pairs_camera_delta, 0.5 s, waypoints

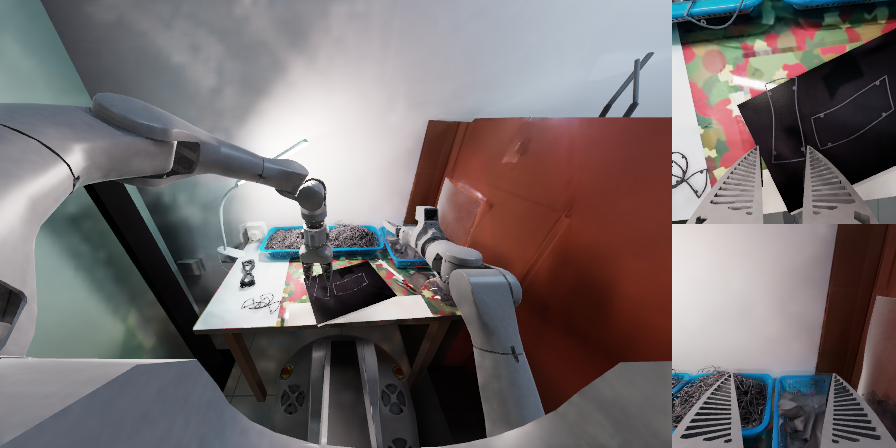R 248 -7 704, -1 -29 96, 100 -1 0, 119. L -61 207 672, 0 86 50, 100 3 -6, 58. Base. Camera 573, 0 -87 -50

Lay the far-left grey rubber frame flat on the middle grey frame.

R: position x=+0 y=+0 z=+0 | L: rotation rx=+0.0 ry=+0.0 rz=+0.1 grip=-1 | base forward=+25 left=-1 turn_left=+0.0
